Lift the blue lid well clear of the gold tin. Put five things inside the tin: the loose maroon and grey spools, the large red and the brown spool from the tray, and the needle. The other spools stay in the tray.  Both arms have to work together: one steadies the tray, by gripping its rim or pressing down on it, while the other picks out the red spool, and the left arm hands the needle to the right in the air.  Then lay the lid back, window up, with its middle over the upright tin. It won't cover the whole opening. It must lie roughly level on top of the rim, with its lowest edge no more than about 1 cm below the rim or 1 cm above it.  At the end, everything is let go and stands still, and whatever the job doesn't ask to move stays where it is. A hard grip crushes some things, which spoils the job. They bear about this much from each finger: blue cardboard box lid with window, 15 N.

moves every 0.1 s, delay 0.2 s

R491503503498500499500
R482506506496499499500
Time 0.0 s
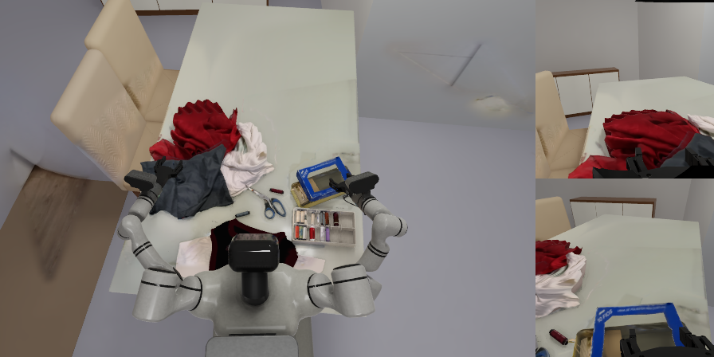C562 R566765391475558577595499532062e569753294 L407765410522528594597505476062e422755293

R473508509496497498500
R472509510495498498500e500497511
R470509510494498498500e503495512
R475508511495498497500
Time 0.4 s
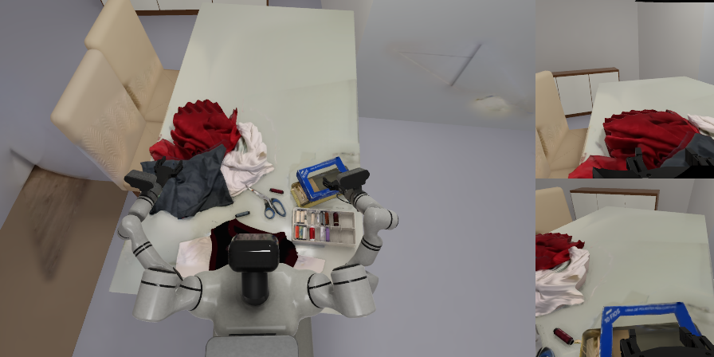C562 R559768393475563573594499533062e567753298 L407765410522528594597505476062e422755293

R473508511495498497500
R471509510495498498500
R470508510495498498500e500492517
R472508509495499498500e503491517
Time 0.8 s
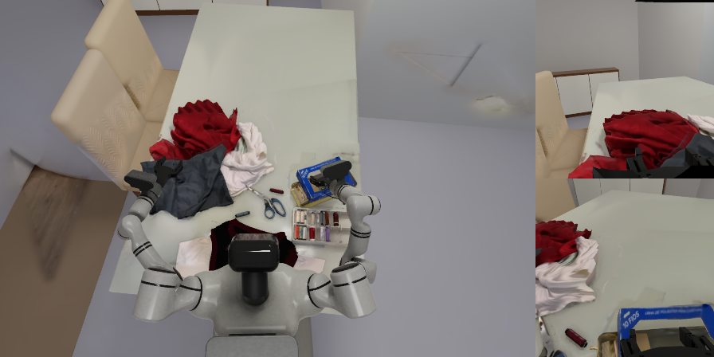C562 R548772398475570567594499535062e567751305 L407765410522528594597505476062e422755293

R486502507498499498500
R487502506498499498500
R485505506497499498500
R482504506497498499500e502492512
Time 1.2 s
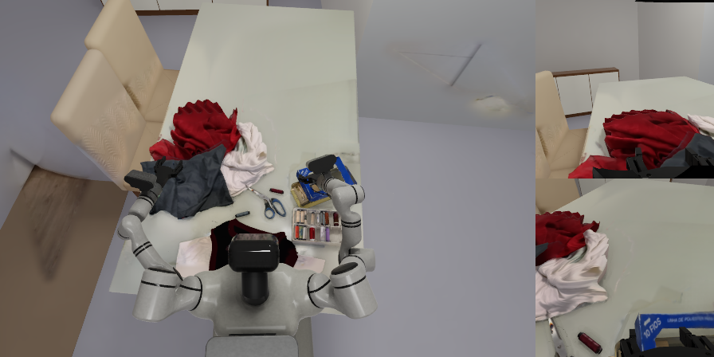C562 R539775401476575562593500536062e566748311 L407765410522528594597505476062e422755293

R488503504e506493509
R493501505500499499500
R493502503499499499500
R492501503
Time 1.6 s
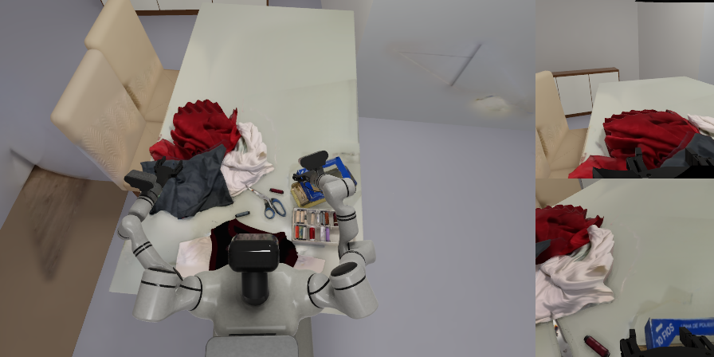C562 R533777403476577559593500538062e566746315 L407765410522528594597505476062e422755293

R492501503499500499500
R493502502498500500500e505493507
R492501502e507493507
R497500503500499499500
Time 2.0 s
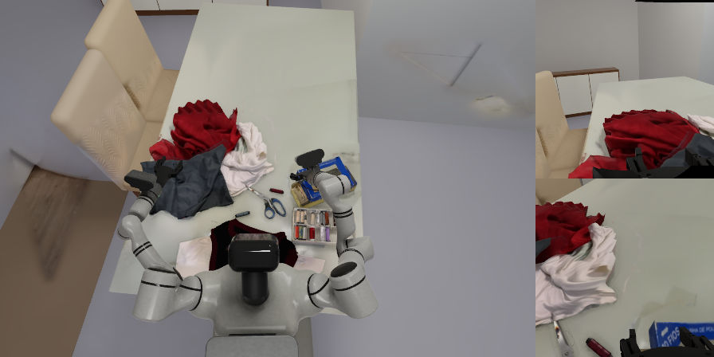C562 R530778404477578557593500538062e565745317 L407765410522528594597505476062e422755293

R497500502
hold
hold
hold
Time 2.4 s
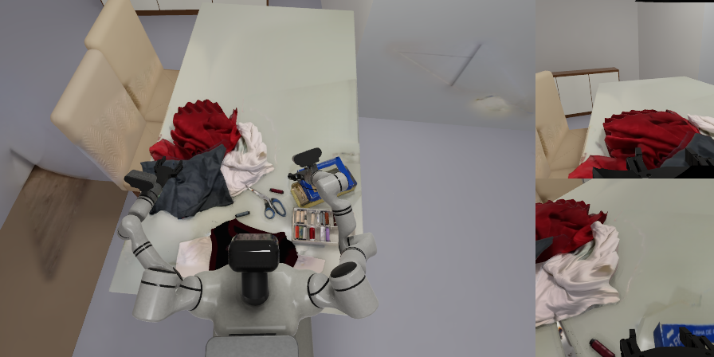C562 R529779404477579557592500538062e566743318 L407765410522528594597505476062e422755293

R496503509
R493507518
R490508524
R487509526
R490511519
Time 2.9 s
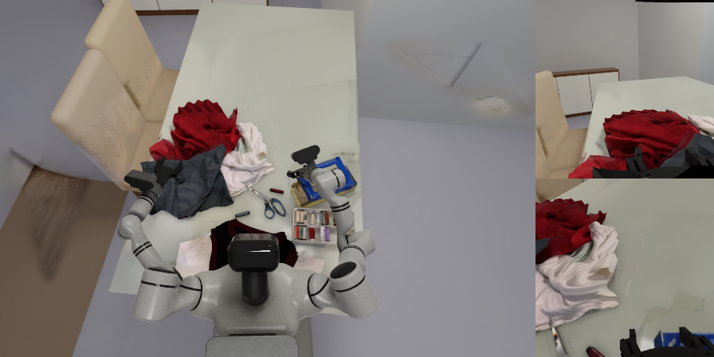C562 R528780408477579556592500538062e565742320 L407765410522528594597505476062e422755293

R493512511
R499511500e505500498
R501507493e509502495
R506504490
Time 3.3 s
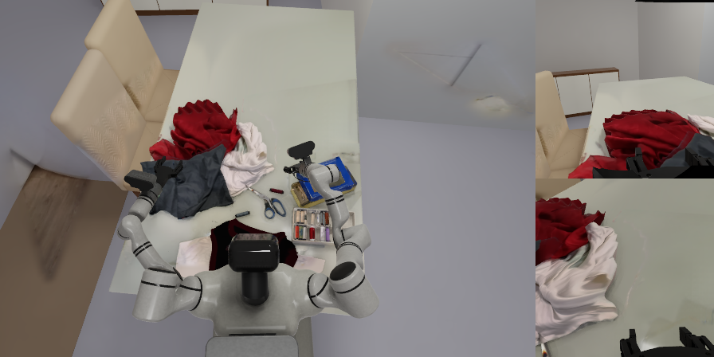C562 R525786415476579557592500539062e562740323 L407765410522528594597505476062e422755293

R506502489
R506502487
R506502487
R506503487
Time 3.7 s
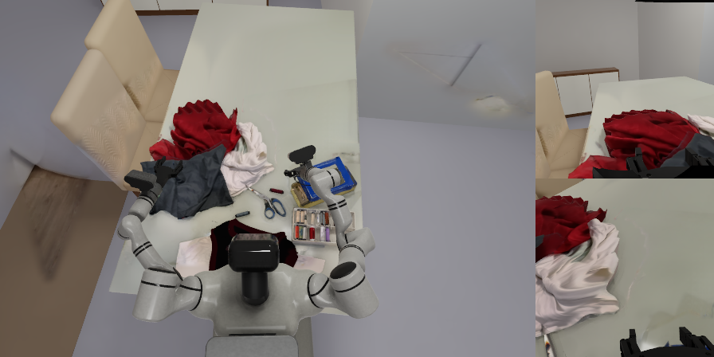C562 R526787412476579557592499539062e565742320 L407765410522528594597505476062e422755293

R505502487
R503490491e510495501
R502477496e510488510
R506470496503496496500
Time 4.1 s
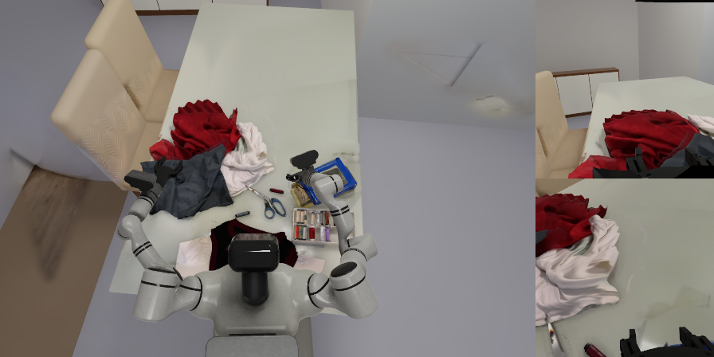C562 R528787408476579557592499539062e567744317 L407765410522528594597505476062e422755293

R509472491505493493500
R513485488507491490500
R515496486508489489500
R516501485508489489500
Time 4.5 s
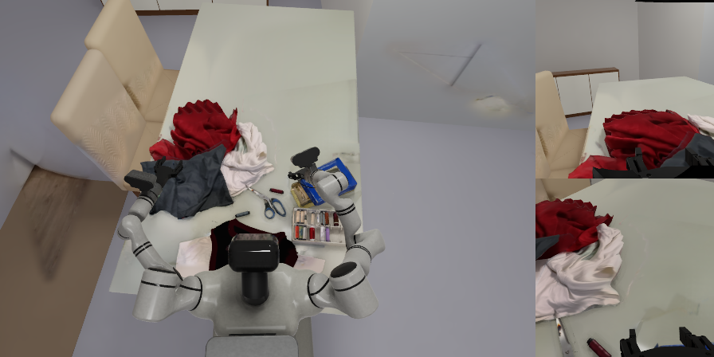C562 R529775404477577559589491545062e573740318 L407765410522528594597505476062e422755293

R516499487508490490500
R516499487508490490500
R516499486508489489500
R515500486508489489500
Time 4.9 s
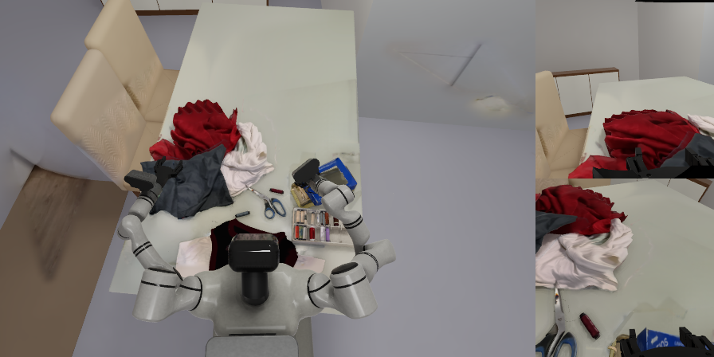C562 R535774398479573565577471557062e580742310 L407765410522528594597505476062e422755293

R515499486508489489500
R516499486508490490500
R516499486508490490500
R515500485508489489500
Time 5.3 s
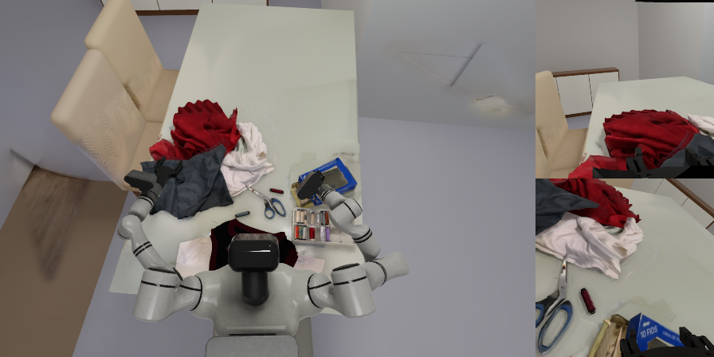C562 R539773393479569569562455564062e587742301 L407765410522528594597505476062e422755293

R515499486508489489500
R515499486508490490500
R515499485508489490500
R515500485508489489500
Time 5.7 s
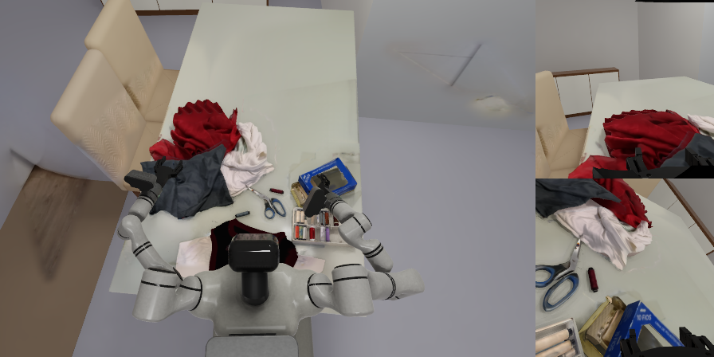C562 R545772387477563574539436566062e594738287 L407765410522528594597505476062e422755293

R515499485508490489500e512483466
R513501486508489490500
R513503487507489490500
R512511490507490490500
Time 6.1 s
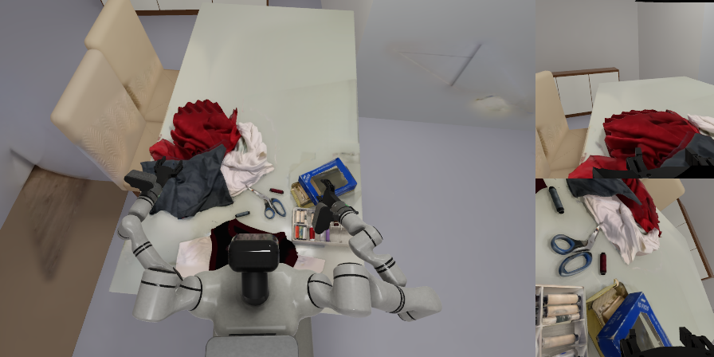C562 R550771382474557578516423562062e600732273 L407765410522528594597505476062e422755293

R507517492508489490500
R505519495507491491500
R503515498505494493500
R501512499504495495500
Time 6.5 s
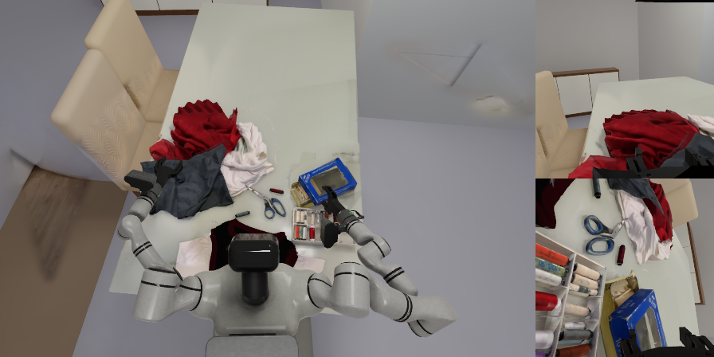C562 R553776378470553579494416554062e603725266 L407765410522528594597505476062e422755293

R500509499504496497500
R501506499502497498500
R501505499502497498500
R501506500502497497500
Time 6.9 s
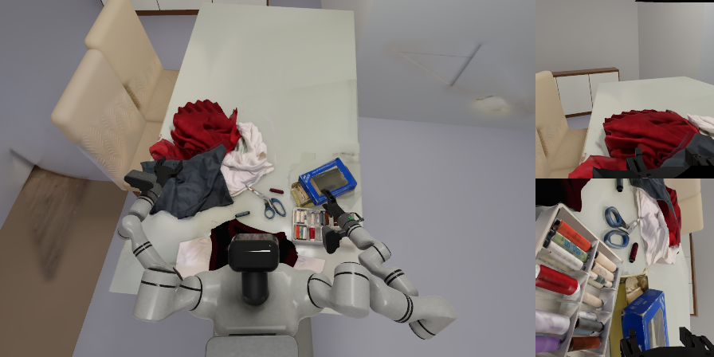C562 R554781377468551580484414549062e603724265 L407765410522528594597505476062e422755293

R500507500502497497500
R499505500502497497500
R500504500502498498500
R500502500
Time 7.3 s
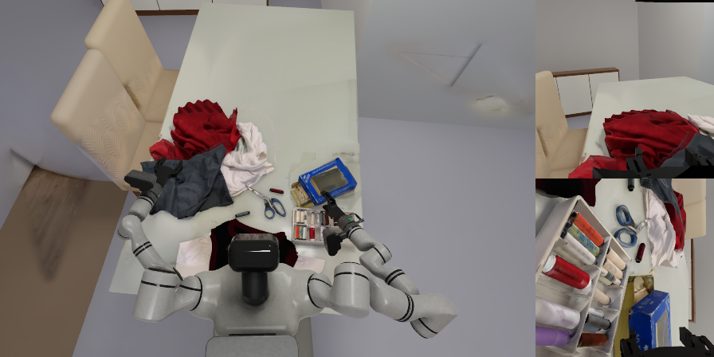C562 R554784377466550580479414546062e604723266 L407765410522528594597505476062e422755293

hold
hold
hold
hold
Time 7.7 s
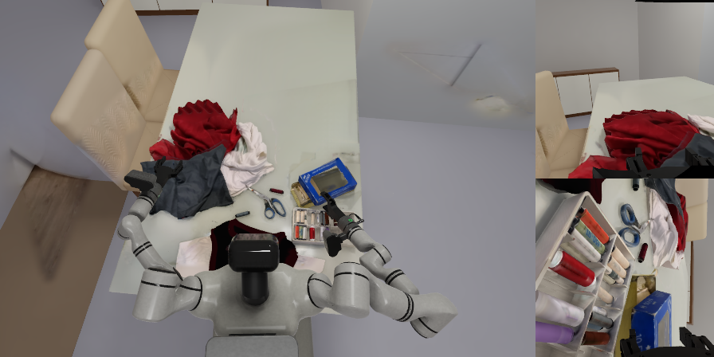C562 R554785377466550580477413544062e604723266 L407765410522528594597505476062e422755293

R500504503
R501507506
R501507508500501500500
R500506508
R498506509
R495506510
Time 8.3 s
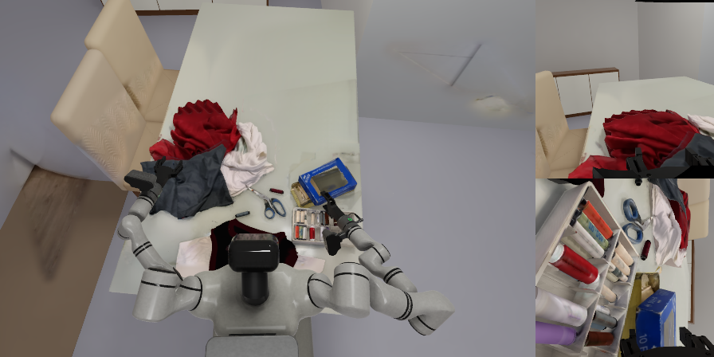C562 R555787379466550580477413544062e603725267 L407765410522528594597505476062e422755293

R494506511
R494506511
R497502506503500501500
R500500500505501502500
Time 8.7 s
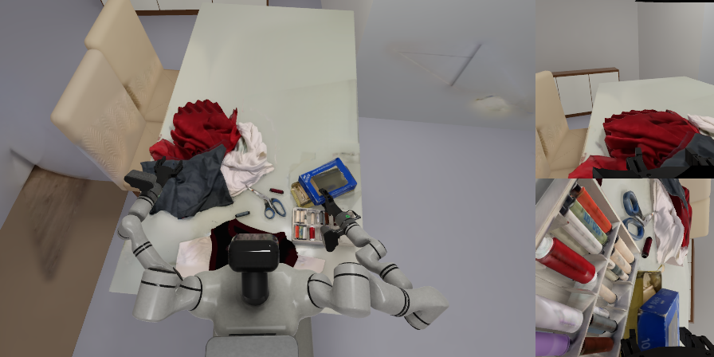C562 R553790383466549580478413544062e602728271 L407765410522528594597505476062e422755293

R502496497508501505500
R502493496510500506500
R502492497509500505500
R501493498507500504500
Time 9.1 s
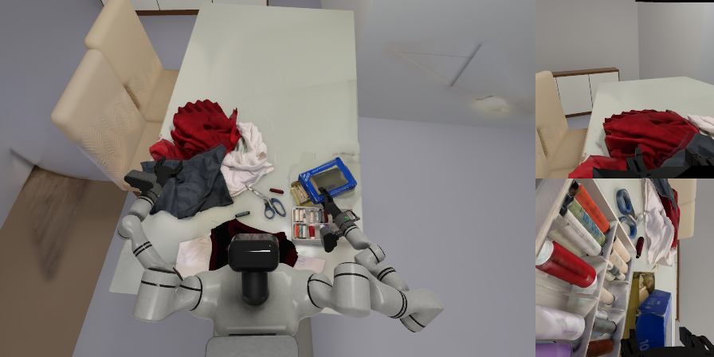C562 R553789384465541584481409537062e600731270 L407765410522528594597505476062e422755293

R500494499506500504495
R500495499505500503495
R500495499505500503493
R501495499505500503493
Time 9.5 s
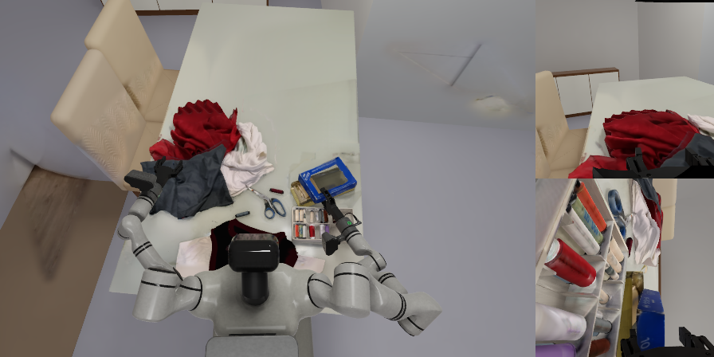C562 R553786383463530588486404526061e599732268 L407765410522528594597505476062e422755293

R500497499503501502493
R500499500501501501493
R500499500500500501493
R501499501500500500493
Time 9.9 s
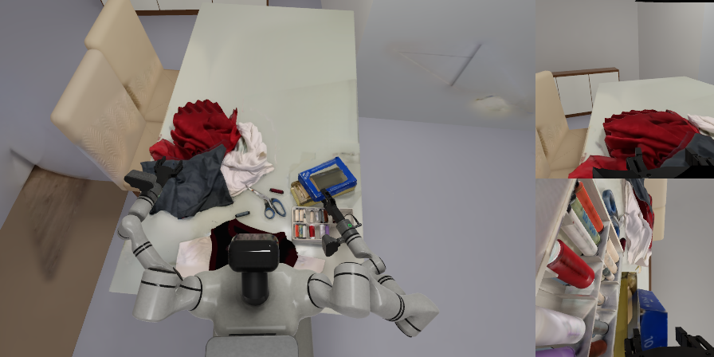C562 R553784383462523590489403520052e598733267 L407765410522528594597505476062e422755293

R500499501500500500493
R500500501500500500493
R500500500500500500493
R500500500500500500493
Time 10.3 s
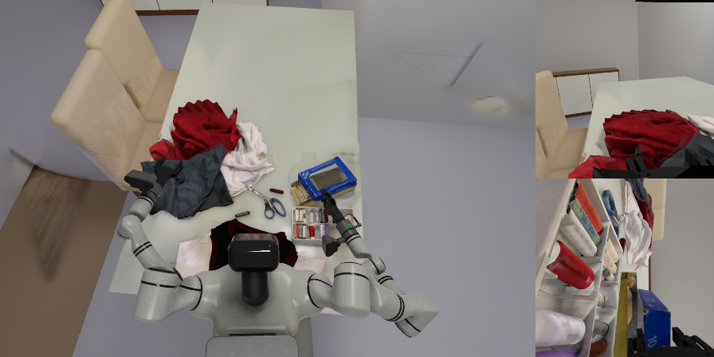C562 R553784383462523590490403520041e597733267 L407765410522528594597505476062e422755293

R500500500500500500493
R500500500500500500493
R500500500500500500495
R500492501500500501495 L510502496499503501460
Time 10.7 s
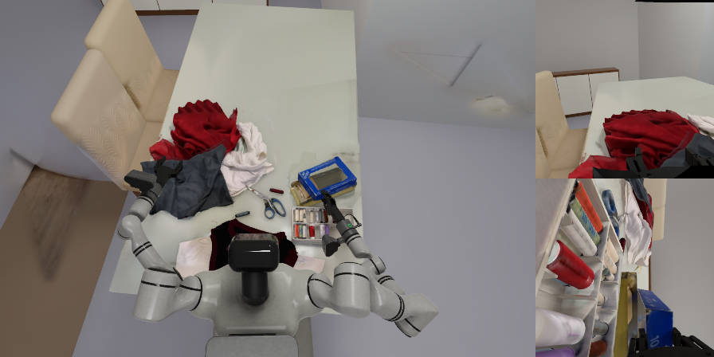C562 R553784383462523590490403520036e598733267 L407765410522528594597505476062e422755293

R500485502500500502506 L521504491498506501460
R501480507498502508500 L529507488498509502460
R500479511495503513500 L530508487498510502470e493501485
R497477517495503516500 L531507486497510502482e490500484
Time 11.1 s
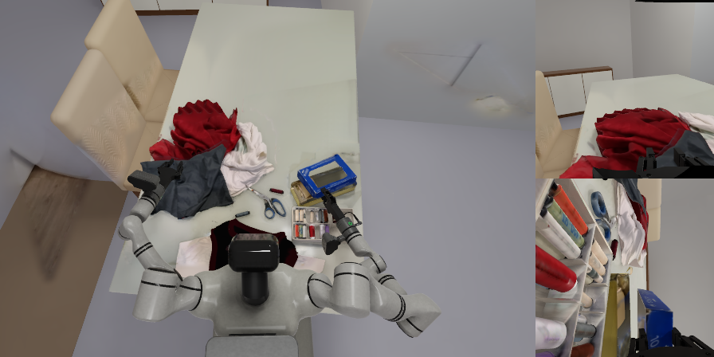C562 R553780384462521590494402521036e599732267 L412766408527530592595506470025e422756292

R497477520495504517500 L525506485498508502500
R496479524495504517500 L528506486498509502500
R494481527495503518500 L532508486497510502500
R494484530495503518500 L531506486498510502500e489498488
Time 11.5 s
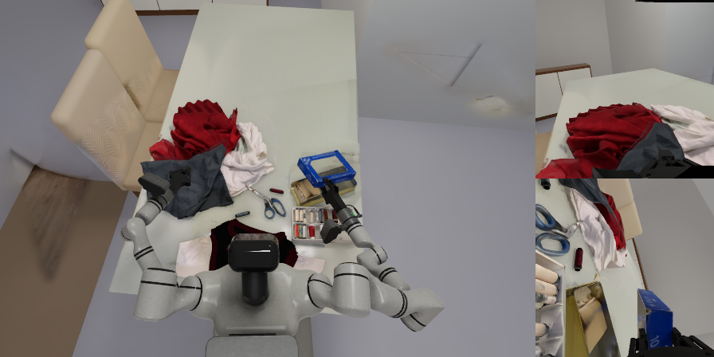C562 R552771391462519591519406527036e600731271 L425768402538533586590507457000e420756287

R494484531495504517500 L531507486498509502500e486498487
R493484531495504517500 L524507486497508503500
R492484530495503518500 L527506487497509503500
R493484531495503518500 L530506487498510502500
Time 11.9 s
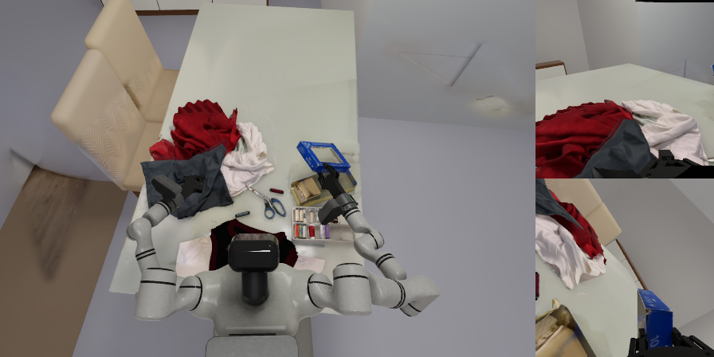C562 R550764403463515592544416532036e600732280 L439771396549538578583508444000e417756284

R493483531495504518500 L531506487498510502500e490497496
R492484531495504518500 L532506486498510502500e488496496
R491485530494503518500 L526506487498509503500
R491484531494503518500 L528506487498509502500
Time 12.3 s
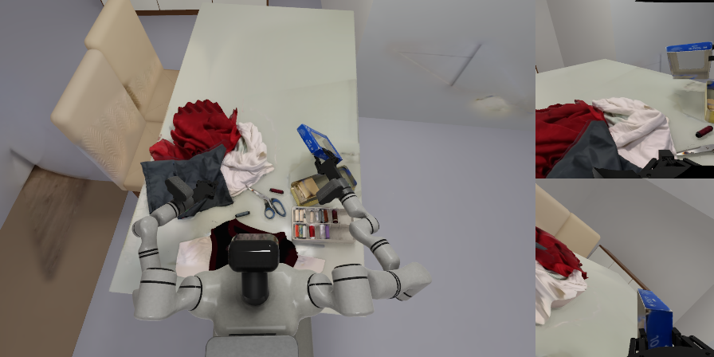C562 R549758414464512593564431534036e598734289 L451774391558542570574508433000e415755284

R492483531495503518500 L531505487498509502500
R491484530495503519500 L532505487498510502500e491496504
R492483530495504518500 L532505487498510502500e488495506
R491490528495504518500 L527506489498509503500
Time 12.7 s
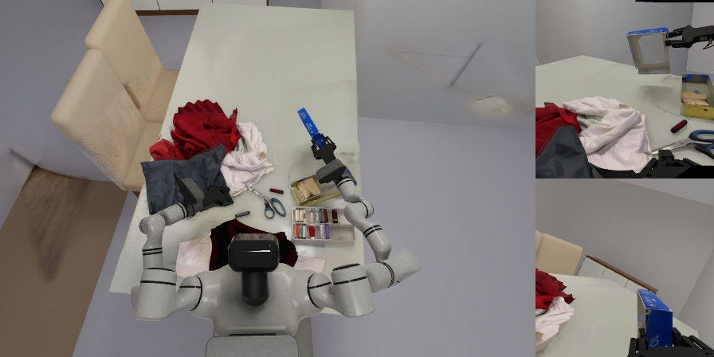C562 R547751429467510594584457534036e592737301 L464777384566546559563508423000e414755285

R489499526494503519500e485498524 L529506488498509503500
R493513517496502515500e500484523 L532505487498510502500
R496523509498501509500 L532505487498510502500e496496513
R504531504498503508500 L532506487498510502500e495495514
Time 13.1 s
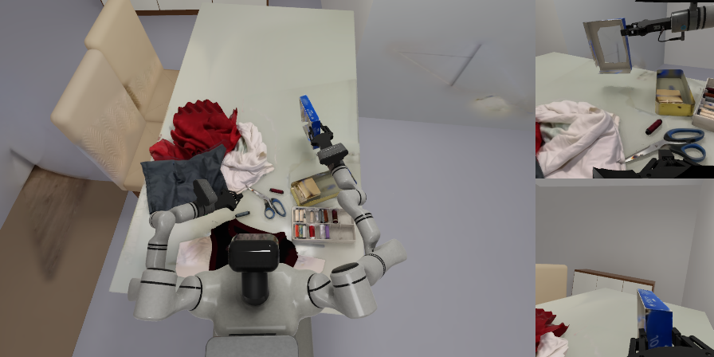C562 R545749439470509595593482531036e586739309 L475779379571550550553507416000e412753287

R502527503500502507500 L529505488499510503500
R497525500499500505500 L530505488498510502500
R498516500500500502500 L531506487497510502500
R498511501 L532506486498510502500
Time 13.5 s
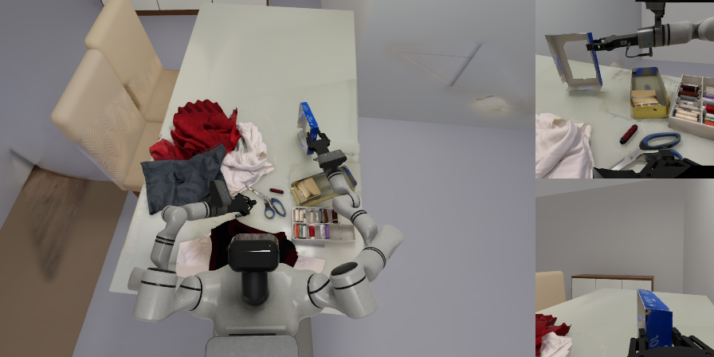C562 R544762441471508596596497529036e585734315 L488782373576553537540507409000e411752293

R498512500 L532506486498510502500e502494520
R497506500 L532506486498510502500e501492522
R498503500 L528504490499509502500
R499502499 L518502494499505502500
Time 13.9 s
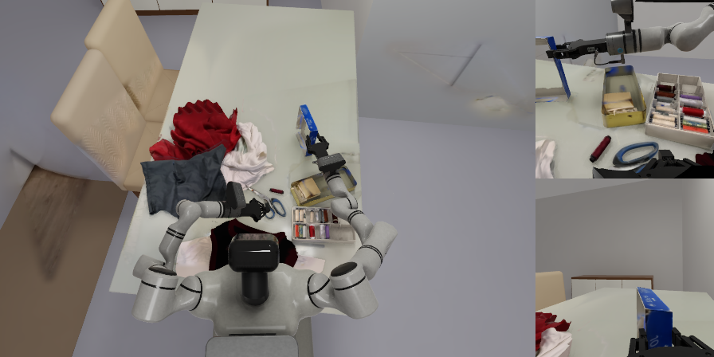C562 R544767441472507596596499529036e582734318 L502785366579557522525503403000e414751301

R500502499 L517502493499505501500
R500502499 L518504492499506501500
R501502500 L518503491498506501500e501492516
R501502500 L514501494499504501500e497491514
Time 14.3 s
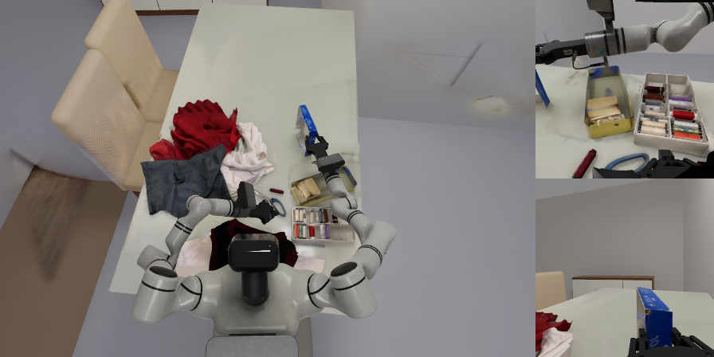C562 R544767441471507596596499529036e582735318 L510787363579560515516503401000e417749307

L508501499500503501500
L508502498
L508502496499502501500
L508501496499503501500
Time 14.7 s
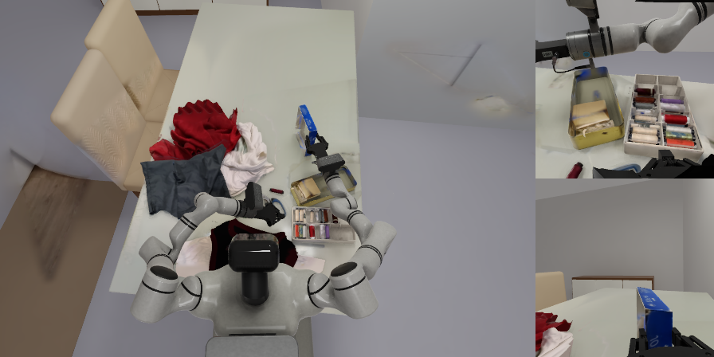C562 R544767441471507596596499529036e582735318 L515787360579561509511501401000e417746311

L507501497e498493509
L507501497500502500500e497493508
L504501500500502500500
L503501499
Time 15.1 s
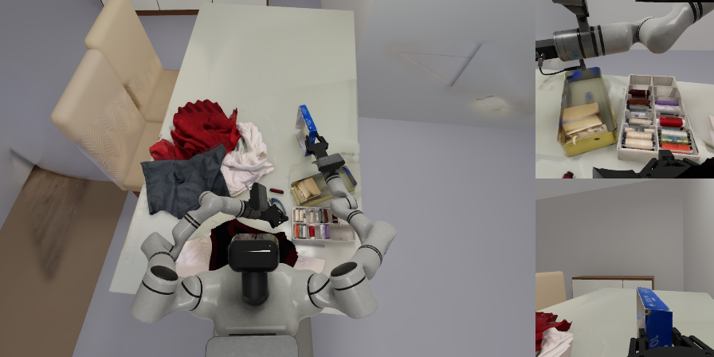C562 R544767441471507596596499529036e582735318 L519788358579561506507500400000e419745314

L502500499
hold
hold
hold
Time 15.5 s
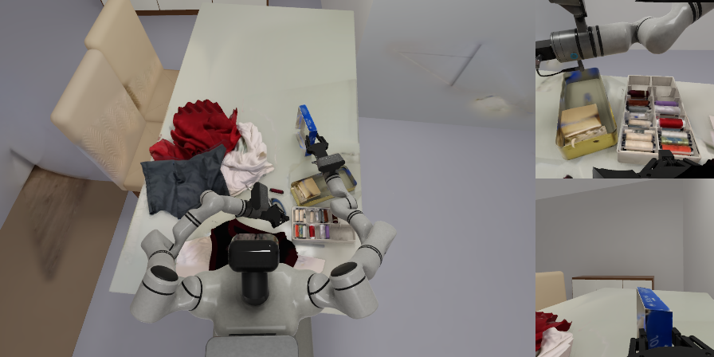C562 R544767441471507596596499529036e582734318 L519788358579561505506500400000e419744315

R500501500500500500525 L508504499500499500500
R500501500500500500525 L515509500500497500500
R502494489501500501517 L520511500500496500500
R505492479 L521512501500496500500
R514498472499501500500 L514511500e503499503
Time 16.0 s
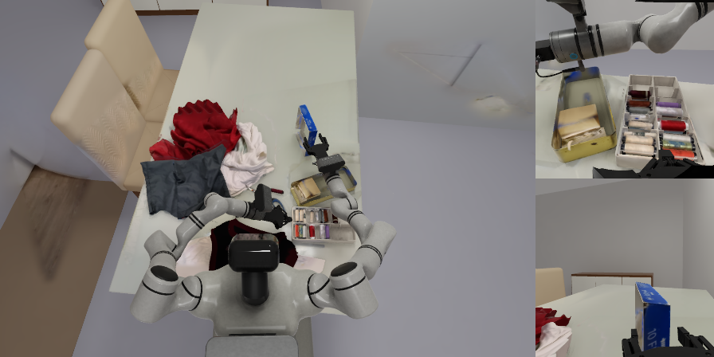C562 R544770441472509595596498529058e582735318 L522790358578562506508500400000e421745315

R515499469 L507510500e497495505
R511502467494502500495 L498508503
R508507467489503499495 L496507502
R502510465486504501493e427560440 L497504501
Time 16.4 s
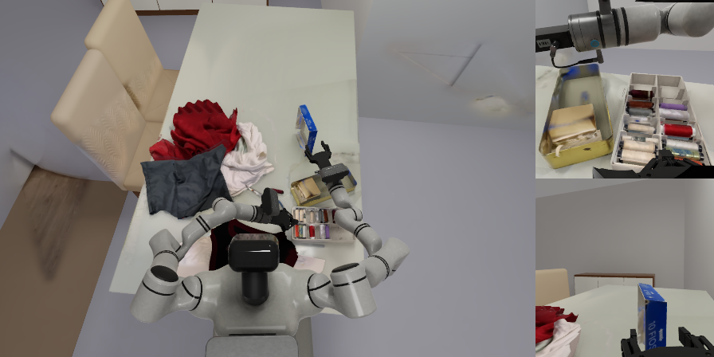C562 R546767429471510595596497529059e587739304 L528795358578562509511500401000e423745316

R497517462483504503493e427543459 L498503500e493495504
R498521463482505498493e453520477 L498503500e492493506
R501515466484504497493 L496503501
R501511468485504496493 L496503501
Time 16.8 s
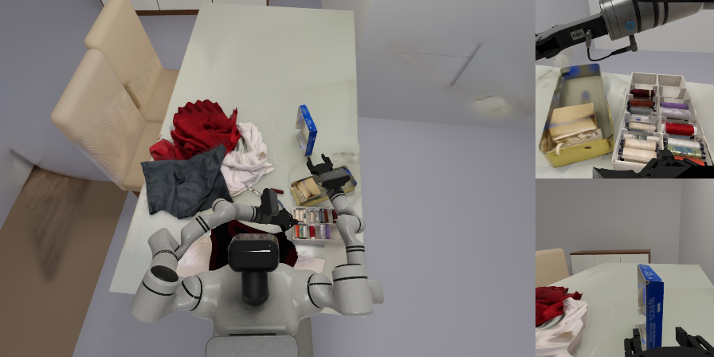C562 R546771415475529592597502526051e569755286 L528796358579561509512500401000e422745316

R502510468485504497493 L497503501
R500509468485503497493e508498501 L498503500
R501508468486503497493e517496505 L498503500e494494505
R502507469486502495493 L498503500e494493506
